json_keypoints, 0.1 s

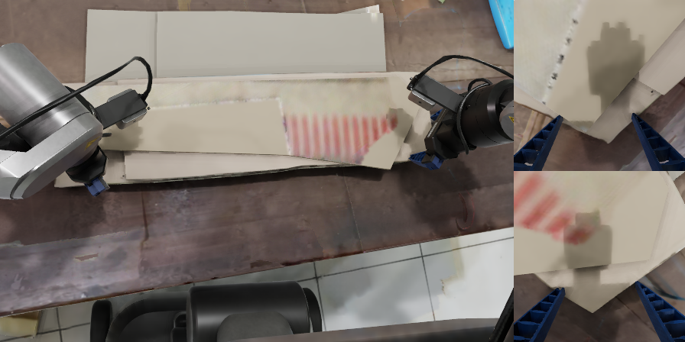R 331 -307 44, 4 3 -100, 80 -60 1, 88. L 298 293 44, 3 -3 -100, -82 -57 -1, 89. Camera 159 202 845, 14 -23 -96, -4 -97 23
{"right": {"points": [326.1, -310.5, 164.1, 287.4, -274.5, 43.5, 374.3, -338.9, 45.0]}, "left": {"points": [294.1, 296.4, 163.5, 253.0, 261.4, 43.2, 342.4, 323.7, 43.9]}}

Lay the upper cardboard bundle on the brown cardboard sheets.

{"right": {"points": [336.9, -297.6, 166.1, 299.8, -259.3, 46.3, 385.2, -321.6, 46.6]}, "left": {"points": [304.5, 287.6, 166.0, 265.1, 250.0, 46.6, 353.5, 309.2, 46.2]}}
